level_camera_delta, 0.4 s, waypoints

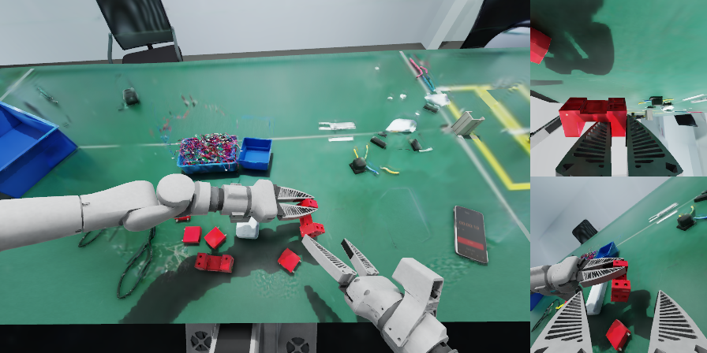R 121 510 133, -41 46 79, 81 58 8, 119. L 94 530 240, 91 41 12, -13 0 99, 26. Camera 630, -4 85 53, 100 5 0

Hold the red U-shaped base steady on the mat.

R495512509504504514500 L500500500500500500474
